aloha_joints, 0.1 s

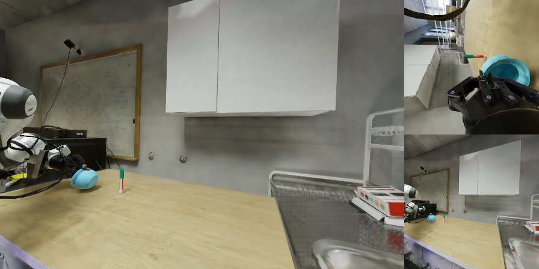R joints 45 42 11 -86 -62 72 47, 519 295 105, 35 -90 -27, -11 25 -96, 15. Camera 26 -526 325, 94 34 -1, 34 -94 3
[0.788, 0.730, 0.184, -1.503, -1.090, 1.257, 0.825, 0.18]

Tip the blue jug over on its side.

[0.798, 0.780, 0.177, -1.457, -1.080, 1.235, 0.848, 0.00]
